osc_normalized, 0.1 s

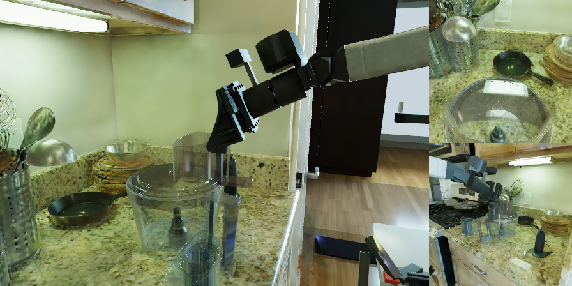R 464 -48 228, 90 11 -43, 13 -99 2, 59. Camera 233 528 378, 37 -90 -24, -93 -38 0

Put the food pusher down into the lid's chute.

[-0.002, 0.000, 0.001, 0.000, 0.000, 0.000, -0.59]
